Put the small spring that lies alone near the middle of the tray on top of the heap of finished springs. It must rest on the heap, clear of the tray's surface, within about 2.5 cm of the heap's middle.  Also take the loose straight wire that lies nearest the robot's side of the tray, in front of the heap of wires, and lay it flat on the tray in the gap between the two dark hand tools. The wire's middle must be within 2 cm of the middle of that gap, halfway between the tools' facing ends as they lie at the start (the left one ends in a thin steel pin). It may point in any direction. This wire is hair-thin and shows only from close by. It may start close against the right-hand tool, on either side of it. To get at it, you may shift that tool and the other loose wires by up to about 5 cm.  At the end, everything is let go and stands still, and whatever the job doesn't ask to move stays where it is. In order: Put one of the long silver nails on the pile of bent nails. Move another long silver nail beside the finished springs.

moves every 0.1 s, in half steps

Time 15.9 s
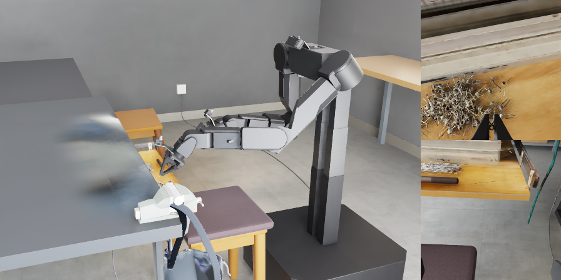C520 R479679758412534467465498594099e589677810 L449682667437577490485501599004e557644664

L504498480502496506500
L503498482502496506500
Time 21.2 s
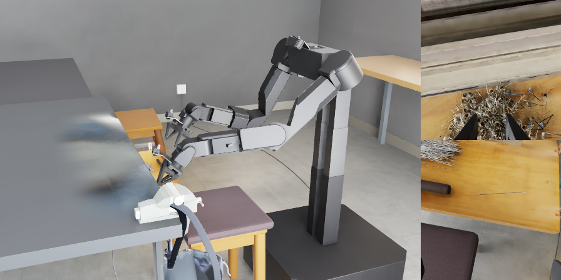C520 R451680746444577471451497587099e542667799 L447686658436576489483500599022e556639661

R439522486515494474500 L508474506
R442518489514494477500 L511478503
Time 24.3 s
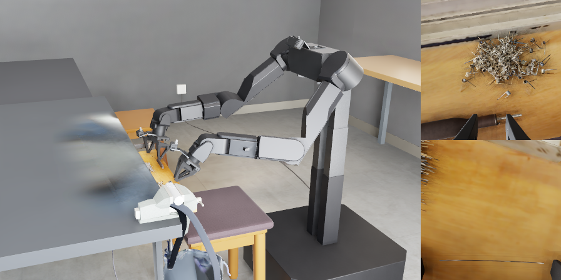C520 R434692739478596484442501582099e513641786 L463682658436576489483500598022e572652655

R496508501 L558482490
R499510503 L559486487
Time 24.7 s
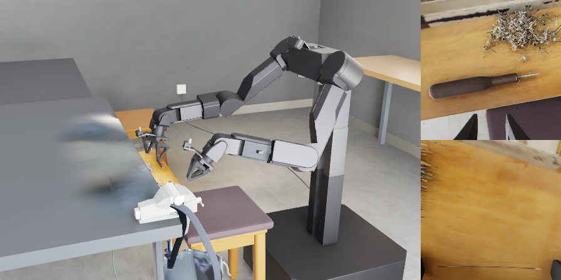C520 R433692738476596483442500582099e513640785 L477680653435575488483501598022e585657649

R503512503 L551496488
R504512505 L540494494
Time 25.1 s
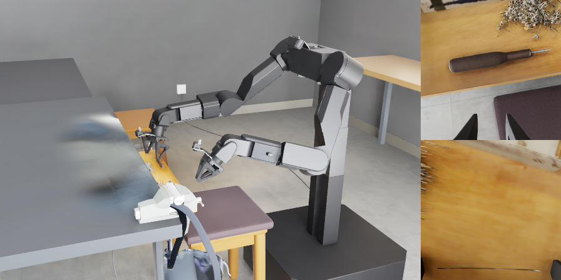C520 R433692738476596483442500582099e512639785 L484680651435575488483501598022e592658647

R504512505 L519500500
R504512505 L516500499
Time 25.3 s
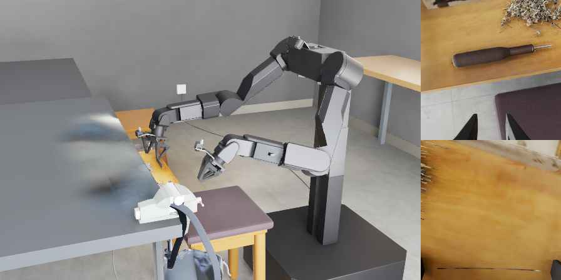C520 R433692738476596483442500582099e512639785 L486679650435575488483501598022e594659646

R504512505 L517500501
R504510505 L518500498
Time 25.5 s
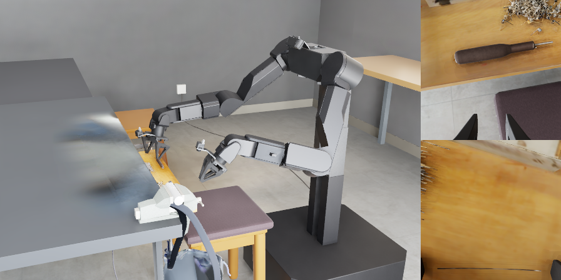C520 R433692738476596483442500582099e512639785 L488679650435575488483501598022e595659646

R504510505 L518502498
R504512505 L518500498
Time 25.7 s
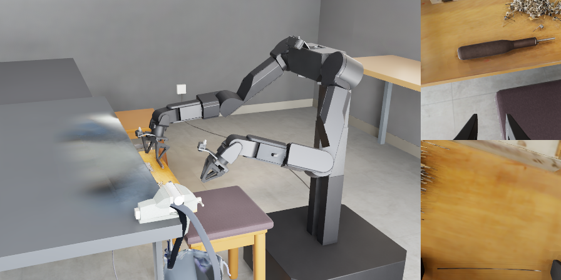C520 R433692738476596483442500582099e512639785 L489679649435575488483501598022e597659645

R504512505 L515500500
R506512504 L509500501
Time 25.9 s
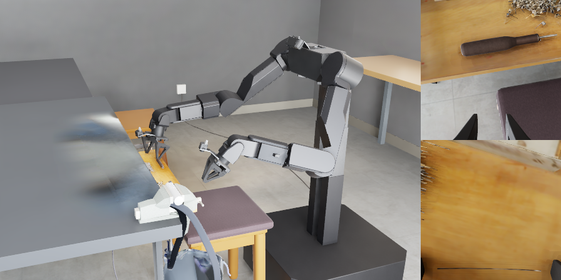C520 R433692738476596483442500582099e512639785 L490679649435575488483501598022e598659645

R506512504 L504502505
R506510504 L504502505
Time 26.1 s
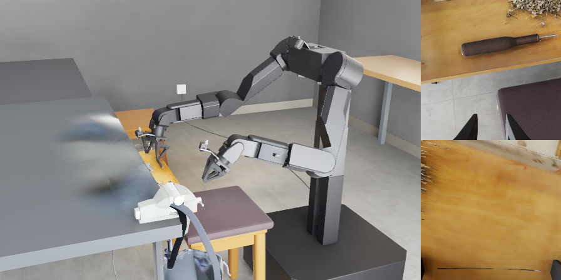C520 R433692738476596483442500582099e512639785 L490679649435575488483500598022e598659645

R506512504 L504502505
R504512505 L503502503
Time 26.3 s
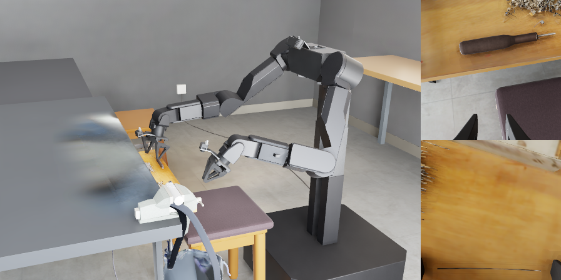C520 R433692738476596483442500582099e512639785 L490679649435575489483500599022e598660645

R506512504
R504510505
R506512504
R504510505501500497495
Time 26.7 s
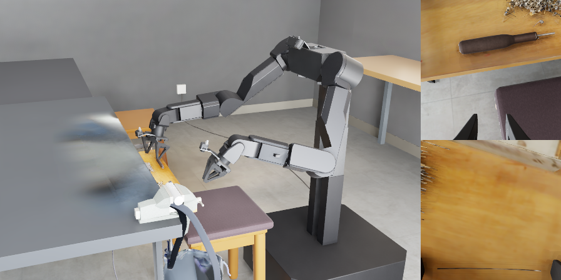C520 R432692738476596483442500582098e512639785 L491679649435575489483500599022e598660645

R504510505501500497495
R504510505501502497495
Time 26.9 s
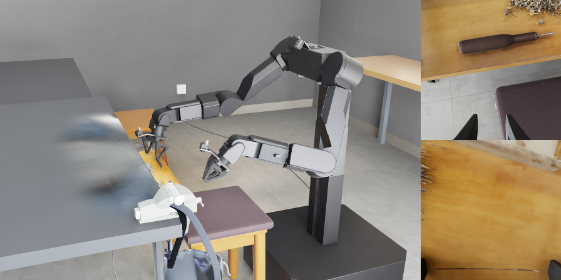C520 R432692738476596483443500582095e512639785 L491679649435575489483500599022e598660645

R504510505501502497495
R506510504501500497495
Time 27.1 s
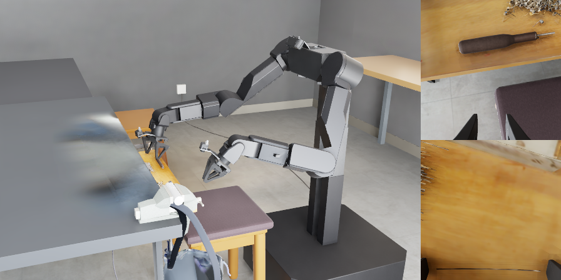C520 R432692738476596483443500582092e512639785 L491679649435575489483500599022e598660645

R506510504501500497495
R505510503501500497495
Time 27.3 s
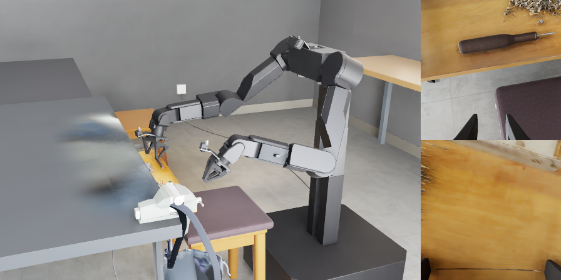C520 R432692738476596483443500582088e512639785 L491679649435575489483500599022e598660645

R506510504501500497495
R506510504501500497495
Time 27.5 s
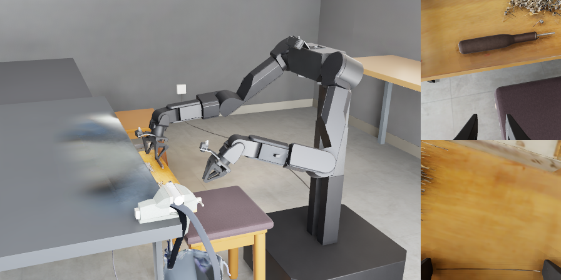C520 R432692738476596483443500582086e512639785 L491679649435575489483500599022e598660645

R506510504501500497495
R506510504501502497495
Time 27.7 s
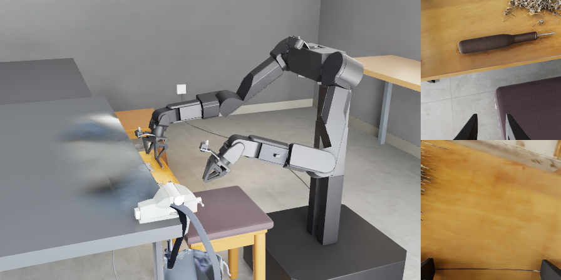C520 R432692738476596483443500582081e512639785 L491679649435575489483500599022e598660645

R506510504501502497495
R505510503501500497495
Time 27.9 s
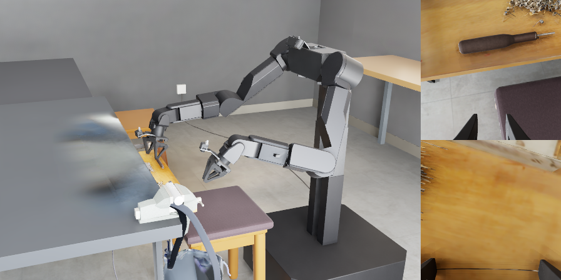C520 R432692738476596484443500582079e512639785 L491679649435575489483499599022e598660645

R505510503499500498495
R505510503
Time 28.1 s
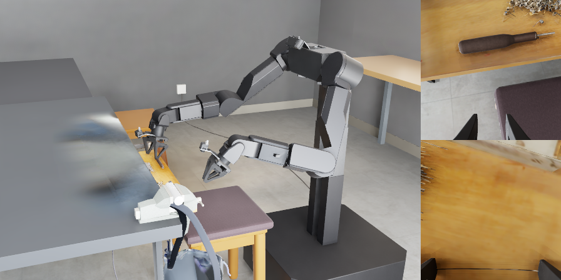C520 R432692738476596484443500582079e512639785 L491679649435575489483499599022e598660645

R506510504
R506510504501500497509
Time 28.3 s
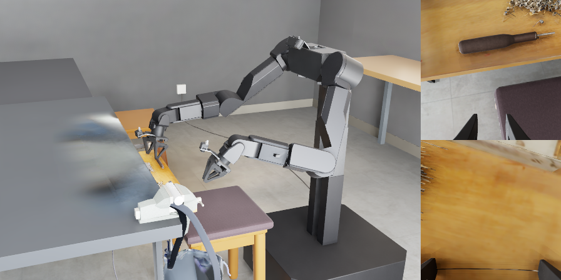C520 R432692738476596484443500582079e512639785 L491679649435575489483499599022e598660645

R505510503
R503510503
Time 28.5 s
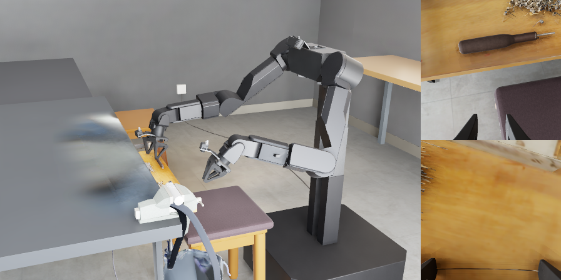C520 R432692738476596484443500582079e512639785 L491679649435575489483499599022e598660645

R504510505
R504510505
R506510504
R506510504
R504510505
R499496504
R495484504
R490458503
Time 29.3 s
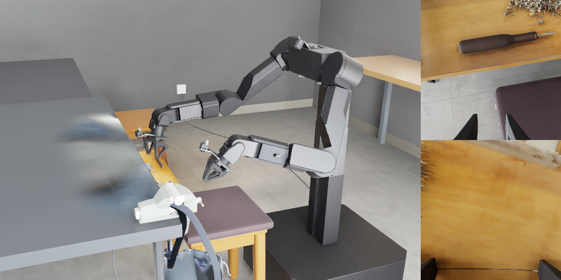C520 R433692739478596484442500582079e512639785 L491679649435575489483499599022e598660645

R485430500
R490426470496502508500
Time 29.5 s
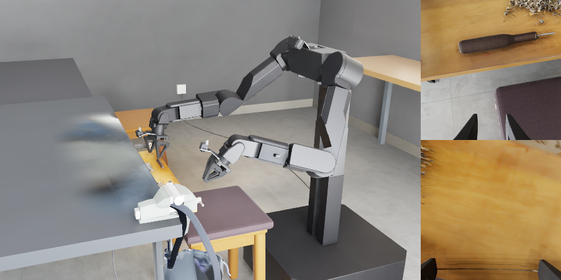C520 R435691740483598487442501582079e512639785 L491679649435575489483499599022e598660645

R494428443494502513500
R504444434493498511500
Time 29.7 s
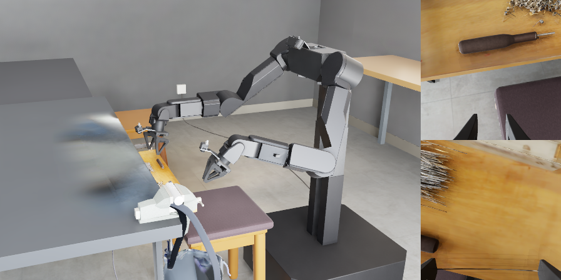C520 R435684734480597486443500582079e512639783 L491679649435575489483499599022e598660645

R513460429492496509500
R517476434494498508500
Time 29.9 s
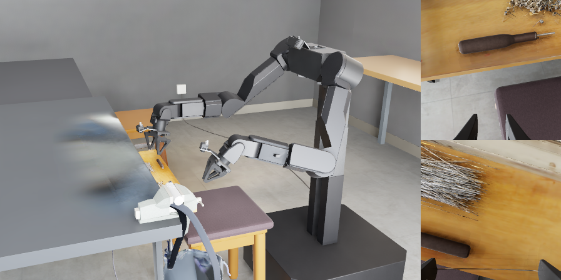C520 R437683728479596484443501582079e514640779 L491679649435575489483499599022e598660645

R519482429494496508500
R523478419494496508500
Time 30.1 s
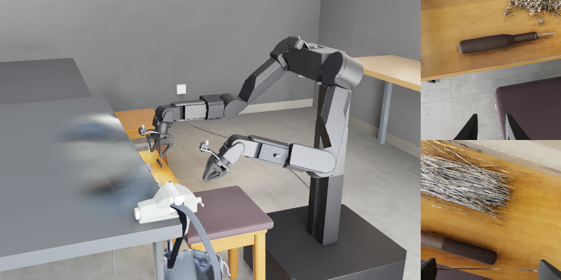C520 R440684722478596483442501582079e515641776 L491679649435575489483499599022e598660645

R519476422495498510500
R519476422495496510500
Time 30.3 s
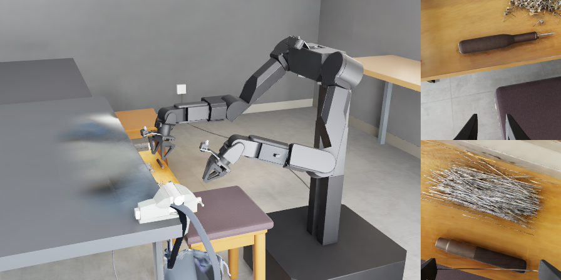C520 R442683716477596483442501582079e516642772 L491679649435575489483499599022e598660645

R522478426495496510500
R522478424494496508500
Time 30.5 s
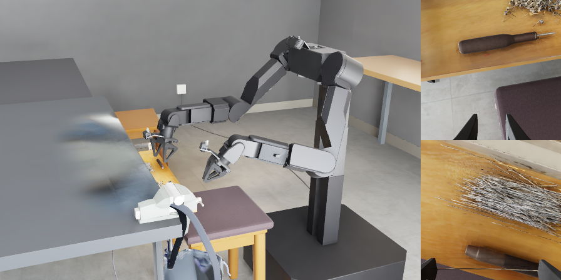C520 R445683708475595481441501581079e518642768 L491679649435575489483499599022e598660645

R519480433494496508500e500488475
R517478434494498508500e498484475
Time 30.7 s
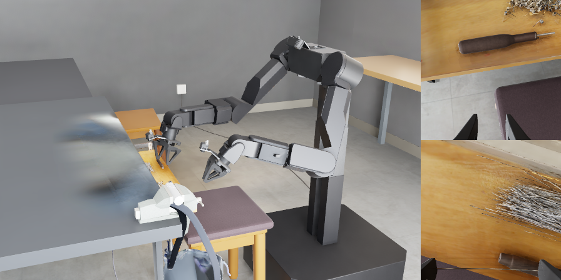C520 R448683702475594479441502580079e519642765 L491679649435575489483499599022e598660645

R514480439499498511500
R511480448496498508500
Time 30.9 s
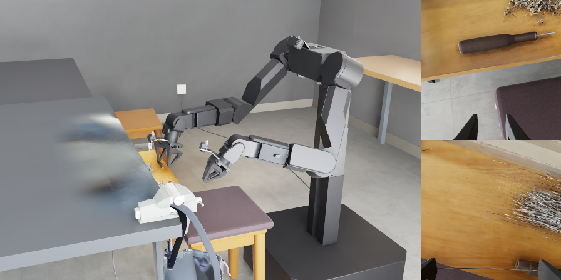C520 R450683698473594480441500581079e519642763 L491679649435575489483499599022e598660645

R513480443494496506500
R506480452494498508500
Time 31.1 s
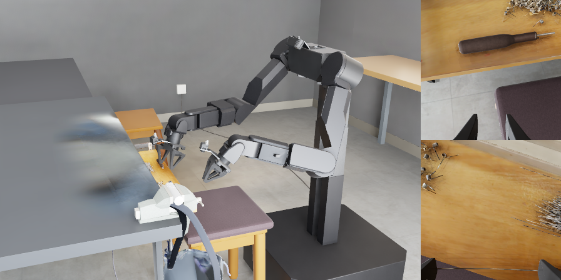C520 R453684691472593477440501580079e520641759 L491679649435575489483499599022e598660645

R503482463498498507500
R502488466496498508500e491480490
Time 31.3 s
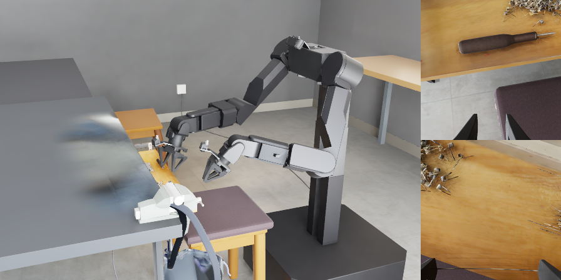C520 R454685689472593477439501579079e521641758 L491679649435575489483499599022e598660645

R494492475496498508500e488480495
R488498489501498510500
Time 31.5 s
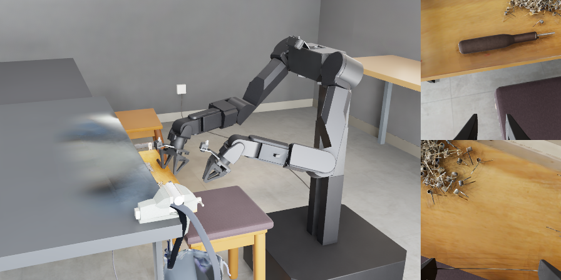C520 R456686685470592476438501578079e521640757 L491679649435575489483499599022e598660645

R486490494
R488490495
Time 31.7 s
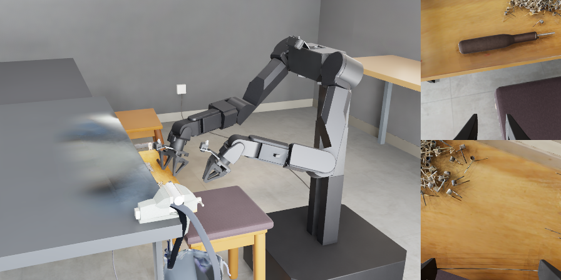C520 R455687685470592476439500579079e521640757 L491679649435575489483499599022e598660645

R491490492
R491494492
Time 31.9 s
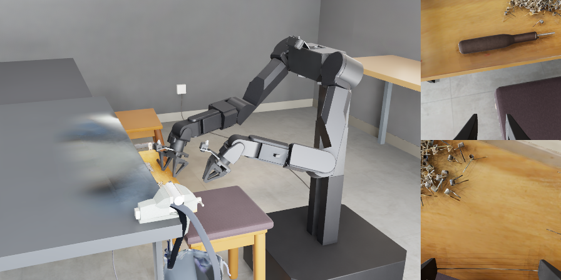C520 R455689685469592476439500579079e521640756 L491679649435575489483499599022e598660645

R491494490e485482500
R491496492e485480500
